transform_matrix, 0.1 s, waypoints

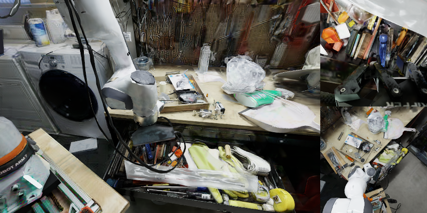R 361 -201 -99, 7 9 -99, -75 66 1, 39. Camera 35 -515 438, 65 48 -60, 59 -81 -1
matrix: -0.654 -0.753 0.068 0.361 -0.748 0.658 0.092 -0.201 -0.114 0.010 -0.993 -0.099; gripper: 0.039

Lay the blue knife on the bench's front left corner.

matrix: -0.656 -0.750 0.079 0.369 -0.745 0.661 0.086 -0.202 -0.117 -0.002 -0.993 -0.106; gripper: 0.040
